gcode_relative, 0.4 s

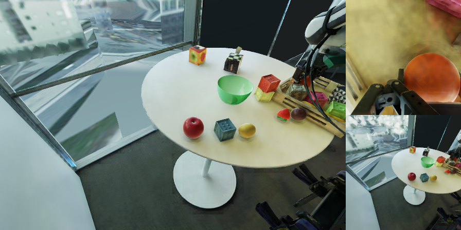R 527 -450 33, -2 2 -100, 34 94 1, 67. Camera 312 441 511, 59 -39 -71, -56 -83 -1

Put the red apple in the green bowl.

G91 G1 X-4.4 Y3.6 Z13.5 A-0.1 B0.0 C0.0 S77.6
